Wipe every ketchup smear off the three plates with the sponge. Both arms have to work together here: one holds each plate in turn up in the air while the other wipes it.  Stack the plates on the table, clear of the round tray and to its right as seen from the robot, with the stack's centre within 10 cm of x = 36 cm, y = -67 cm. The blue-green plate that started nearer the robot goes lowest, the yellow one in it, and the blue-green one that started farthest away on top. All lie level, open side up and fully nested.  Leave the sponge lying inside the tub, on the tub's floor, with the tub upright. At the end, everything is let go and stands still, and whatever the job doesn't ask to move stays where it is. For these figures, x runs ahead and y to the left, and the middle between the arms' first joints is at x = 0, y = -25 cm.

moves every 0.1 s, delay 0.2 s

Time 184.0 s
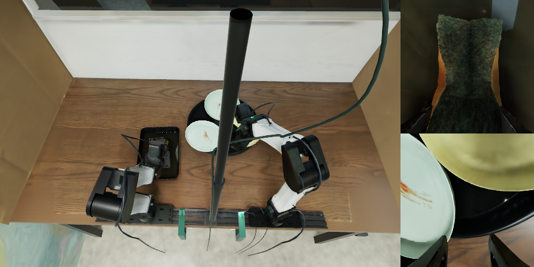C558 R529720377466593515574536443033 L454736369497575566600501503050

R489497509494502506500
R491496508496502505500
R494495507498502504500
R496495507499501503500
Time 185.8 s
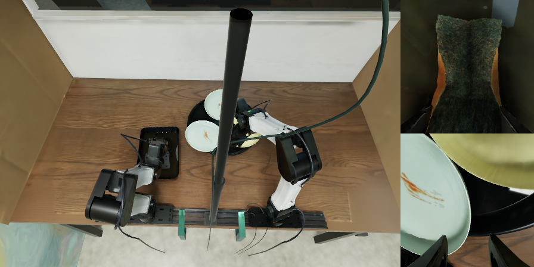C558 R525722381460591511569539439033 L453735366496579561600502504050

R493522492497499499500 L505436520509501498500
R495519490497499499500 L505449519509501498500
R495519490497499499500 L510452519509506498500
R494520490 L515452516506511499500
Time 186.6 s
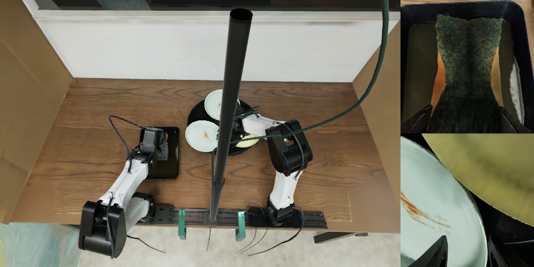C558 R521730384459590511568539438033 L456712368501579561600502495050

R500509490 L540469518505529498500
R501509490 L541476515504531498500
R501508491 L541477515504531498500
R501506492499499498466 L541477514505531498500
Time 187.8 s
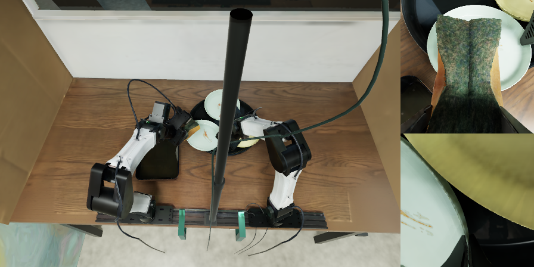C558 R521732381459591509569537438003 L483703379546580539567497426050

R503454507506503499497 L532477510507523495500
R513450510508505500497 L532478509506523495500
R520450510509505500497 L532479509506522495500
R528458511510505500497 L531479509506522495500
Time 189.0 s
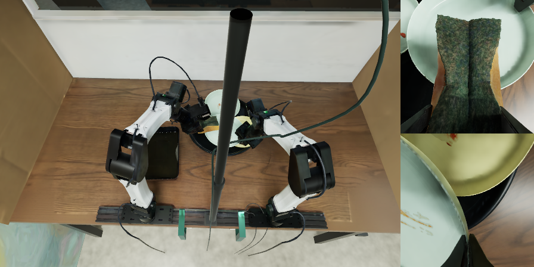C558 R545713375472594517564532430003 L501698385560579509522495402050

R523489498504499498497 L522482506505514494500
R523489497504500498497 L522483506505513494500
R519489498504499499497 L520484505505511494500
R516490498504499499497 L518485504504510494500
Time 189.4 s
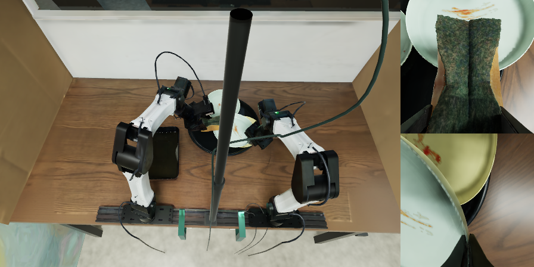C558 R554711373475595520563532429003 L505697386562579502510496401050

R513491499503499499497 L517485503504509494500
R511492499 L516485504504508494500
R511491499 L516486503503508495500
R511491500503499499497 L516486503503507495500
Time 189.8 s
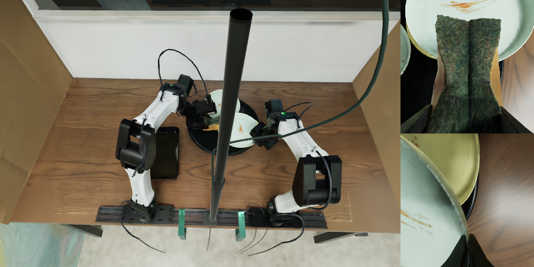C558 R558710372476595520563531429003 L506696387562578500505496400050

R510490500504499500497 L516486503503507494500
R508491501504499500497 L514486503503506494500
R505492500 L513487502503505494500
R503493500 L512487502503504495500
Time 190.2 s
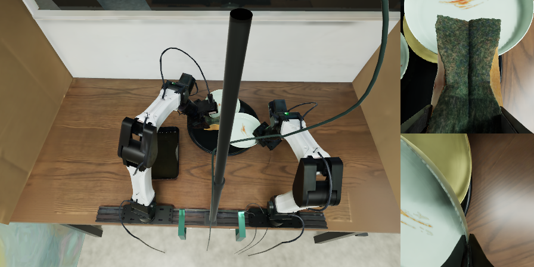C558 R560709372477595522563531429003 L508696387562578498501496400050

R502493500 L512487502503504495500
R502493500 L512487502503504495500
R502493500 L509490501502503495500
R501494501 L506495500501502497500
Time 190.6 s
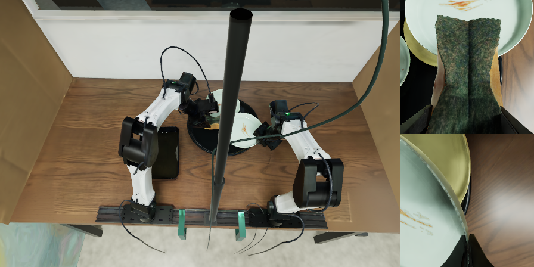C558 R561709372477595522564531430003 L509694388564577498499498400050

R500496501 L503498500
R500498501 L502498501
R500498501 L501499502
R499498501
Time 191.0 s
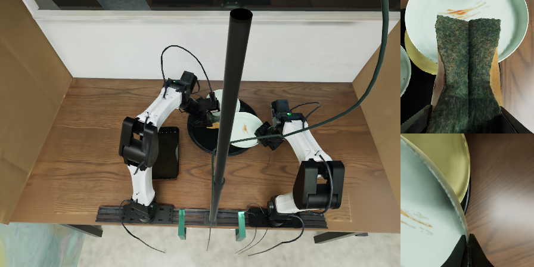C558 R561708372477595523564532430003 L511693388566575497497498400050

R499498501
R499498501
R499498501
R499498502
R499499502
R499498502
R499499501
R499499502 L514503500
R500499502 L529507501
R500499502 L533509499
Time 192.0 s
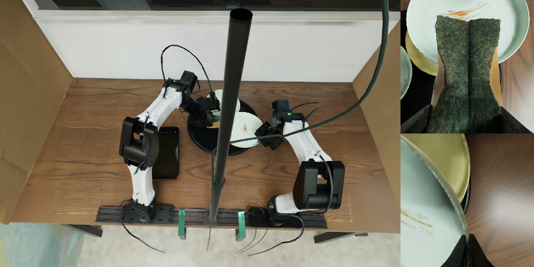C558 R561708372477595523564532431003 L512692388566575497496500400050

L533511499496497502500
L532511502497495503500
L536511504497495503500
L524509503497495503500
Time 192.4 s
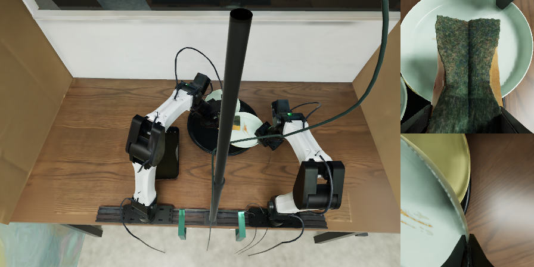C558 R561708372477595523564533431003 L525695387567574495493501400050

L522514503498495503500
L524518504499495503500
L525520505498495503500
L518526502497495503500
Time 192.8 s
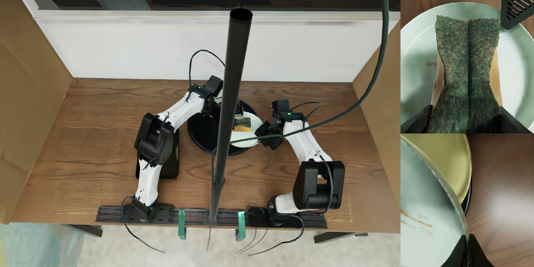C558 R561708372477594523564533431003 L538700387567574495493500400050

L510530503498495503500
L501531503498495503500
L494537498496496505500
L492532505496496505500
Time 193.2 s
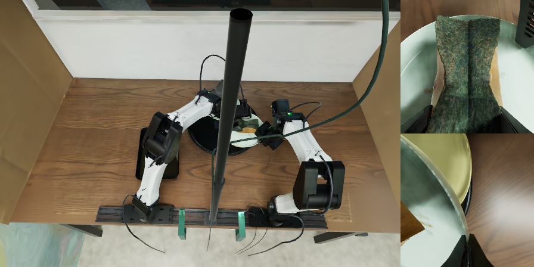C558 R561708372477594523564533431003 L544704388569573497494502400050

L493522514496496505500
L495514519498497504500
L495512521498497504500
R498499500 L491511508498497504500
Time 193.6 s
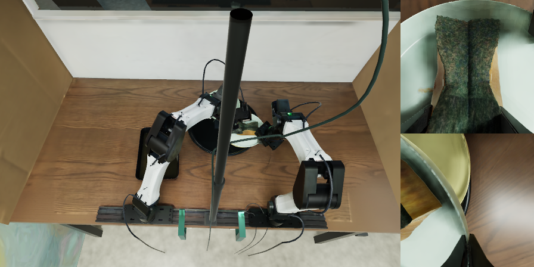C558 R562708372478595523564532430003 L545709390568573495494499400050

R498499500 L489511495499497504500
R498499500 L489511479499497504500
R498498500 L488511466498497505500
R498498500 L487510466497497506500
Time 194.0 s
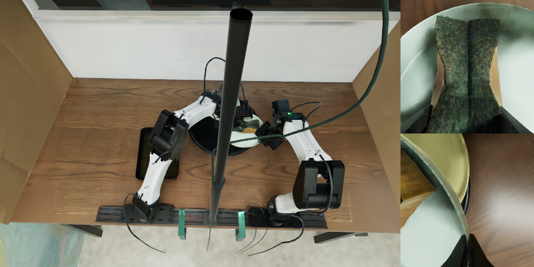C558 R562708372478595523564532430003 L545709390569572496494500400050

R498498501 L490510471498497506500
R498498501 L489510491498496505500
R499498501 L487510506498496506500
R499498501 L486510521498496505500
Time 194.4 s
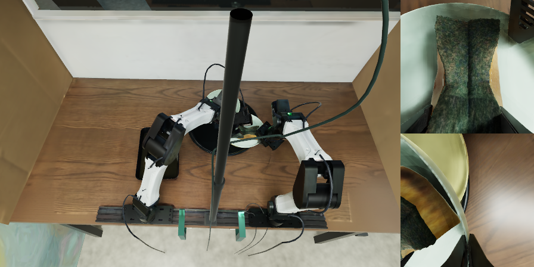C558 R562708372477595522564532430003 L545709383569573495493499400050

L487510533499496505500
L487511534500497504500
L487511528500497504500
L487511510500498504500
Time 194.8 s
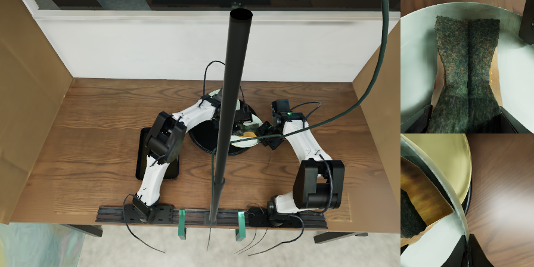C558 R561708372477594523564533431003 L544709389568573495495498400050

L488510497500498504500
L487511484500498504500
L485511473499498504500
L483510473498497505500
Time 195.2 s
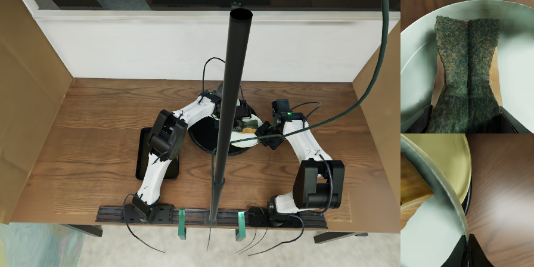C558 R562708372477595523564532430003 L543709390569572496495500400050

L487510475497497506500
L489510491498497506500
L490510504498497505500
L491488506499497505500
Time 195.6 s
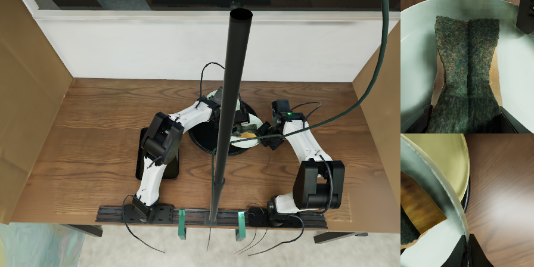C558 R562708372477595523564532430003 L542709385569572496494499400050

L493465505499497505500
R501502500 L483453506501497503500
R502505498497501499497 L473449509503498501500
R502506498497501499497 L458465508504498501500
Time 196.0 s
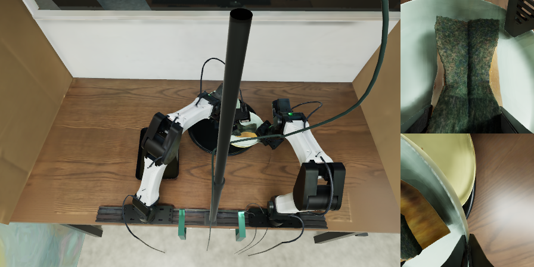C558 R561706373476594525564535431003 L541702385566575493495495400050

R502506498497500498497 L452472509506498498500
R502505498 L452478504506500497500
R502505498 L462489496
R502504498 L468495494
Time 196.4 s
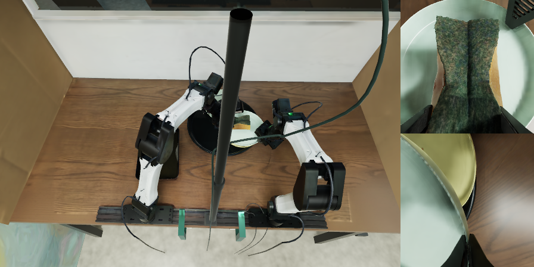C558 R561707373476594525563534431003 L529694389565576497498497400050

R502502498 L471497492
R501501499 L471495493
R501501499 L473493494
L478493493
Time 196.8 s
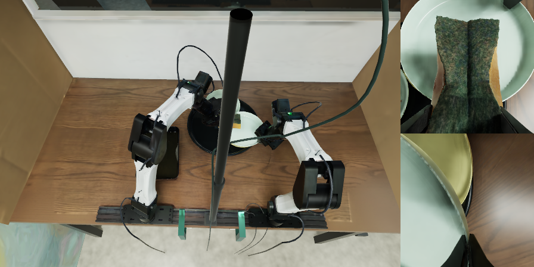C558 R561707372477595523564533430003 L520695389565576496497498400050

L480494493
L482494493
L483494493
L483494492
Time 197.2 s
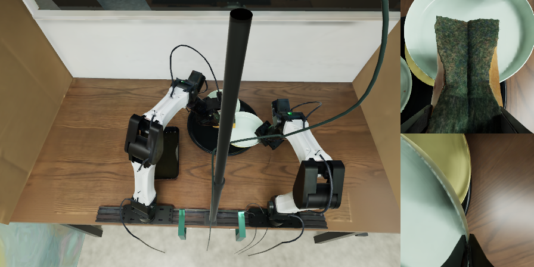C558 R562707372477595523564532430003 L516694389565576496496498400050

L483495492
L485495492
L488495493
L491495492
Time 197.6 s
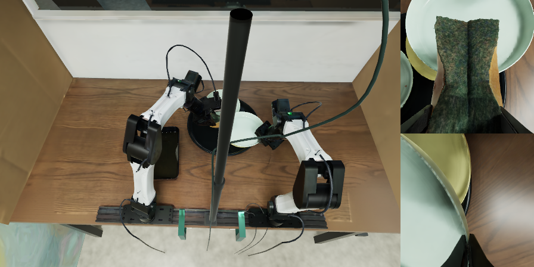C558 R562707372477595523564532430003 L513694389566575496496499400050

L492494492
L492494492
L492495492
L493495495
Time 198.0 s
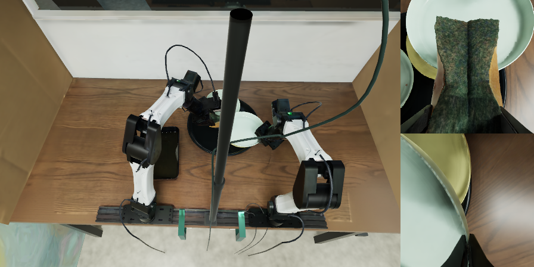C558 R562707372477595523564532430003 L513694389565576496495498400050

L496497497
L498500498
L499502499
hold
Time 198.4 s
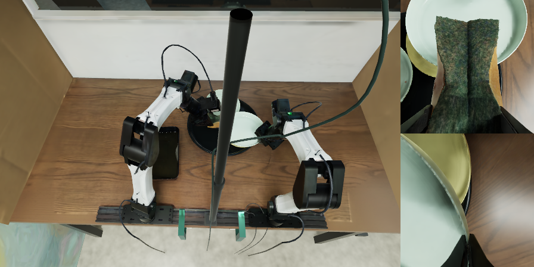C558 R562707372477595523564532430003 L511693388566575496496498400049

hold
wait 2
R515502500500502500497
R530503499501504500497
R535504499500505500497
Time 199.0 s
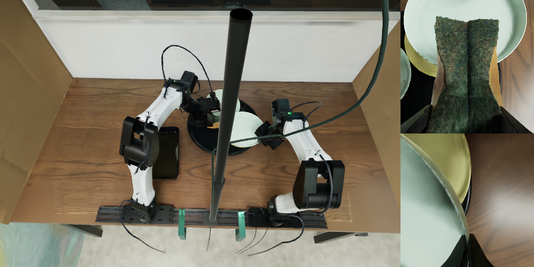C558 R562707372477595523564532430003 L511693388566575496496498400049

R537506497500504501497
R537507495499503502497
R540509494499503502497
R529509495499502502497
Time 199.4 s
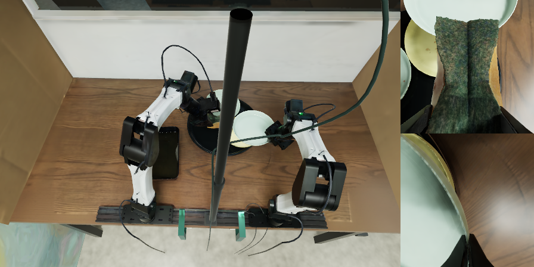C558 R576708373481595527559533426003 L511693388566575496496498400049

R528507497500501503497
R532507498500502503497
R539507498500504503497
R530502501501502502497
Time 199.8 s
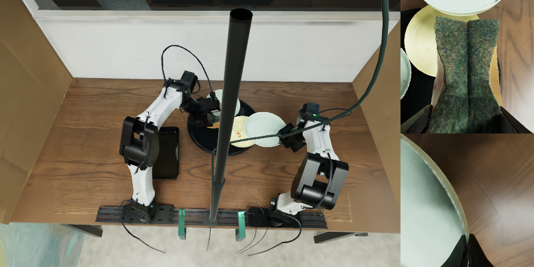C558 R588710371482595526555532422003 L511693388566575496496498400049

R531498504503502502497
R535498505504502502497
R542500504503504502497
R531499504503502501497
